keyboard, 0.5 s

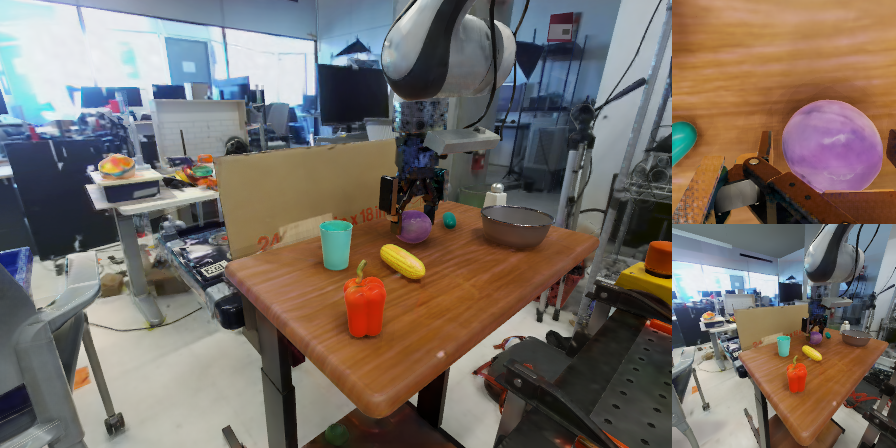R 139 214 569, 1 100 -2, -81 0 -58, 82. Camera 238, 0 34 94, 100 0 0

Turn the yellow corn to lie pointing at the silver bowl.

> a25 r27 s72 e5 x17
